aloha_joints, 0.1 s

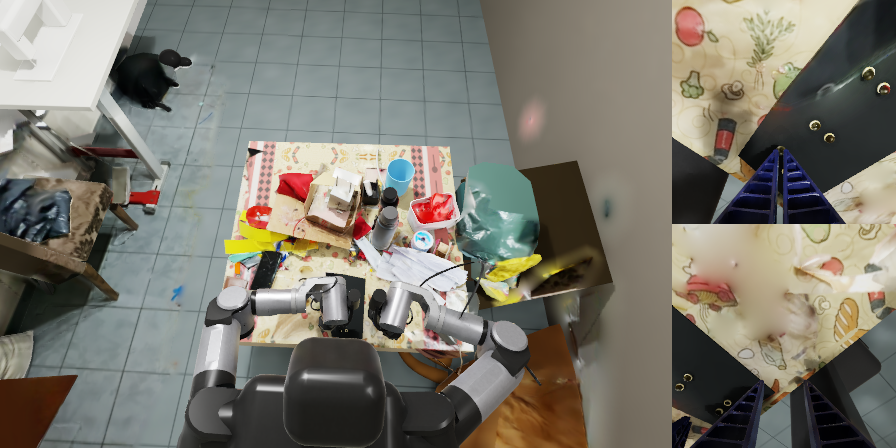R joints -52 -61 58 -125 -68 86 28, 254 -171 71, 0 0 -100, -71 -71 0, 35. L joints -69 22 -70 -94 63 88 -40, 282 -27 36, 1 0 -100, 71 -70 0, 7. Camera 74 -24 1274, 42 1 -91, 3 -100 1
[-1.201, 0.393, -1.218, -1.645, 1.096, 1.529, -0.705, 0.06, -0.910, -1.063, 1.010, -2.185, -1.187, 1.496, 0.491, 0.34]

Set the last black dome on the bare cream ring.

[-1.201, 0.323, -1.225, -1.635, 1.073, 1.548, -0.756, 0.04, -0.881, -1.146, 0.981, -2.208, -1.220, 1.463, 0.441, 0.34]
